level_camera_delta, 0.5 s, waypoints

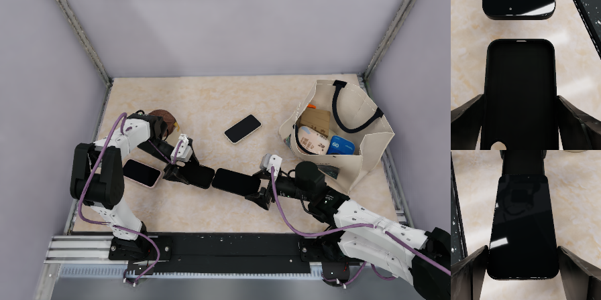R 52 805 326, -91 25 32, 34 6 94, 72. L -142 842 394, 82 48 -31, -34 -2 -94, 75. Camera 955, -3 87 49, 100 4 0

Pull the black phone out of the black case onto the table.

R506519514502530501489 L503522477499496500484
